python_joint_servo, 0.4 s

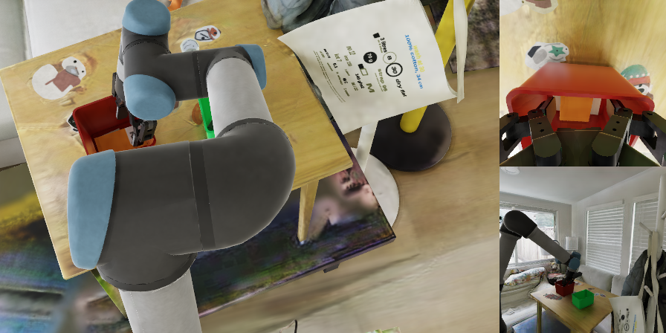R joints -186 -69 108 -120 -75 67, 536 144 600, -12 28 -95, -96 -28 4, 62. Camera -111 68 1744, 40 -10 -91, -25 -97 0
arm.servo_j([-3.246, -1.208, 1.887, -2.092, -1.303, 1.166])
arm.gripper.move(0.062)

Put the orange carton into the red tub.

arm.servo_j([-3.246, -1.262, 1.839, -1.987, -1.303, 1.166])
arm.gripper.move(0.085)
